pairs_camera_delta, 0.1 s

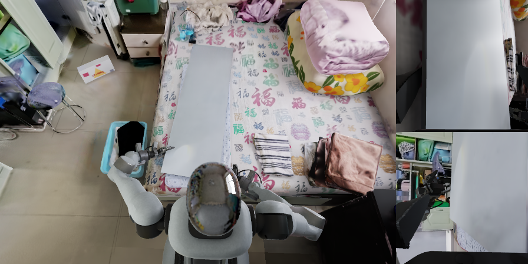R 119 237 1448, -77 -35 54, 33 51 80, 98. L -182 123 1550, 84 -17 52, 43 -38 -82, 98. Camera 1620, -1 -49 -87

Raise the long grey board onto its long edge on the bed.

R: position x=-10 y=+5 z=-3 rotation rx=+0.0 ry=+0.0 rz=-0.1 grip=-1 | L: position x=+0 y=+0 z=+0
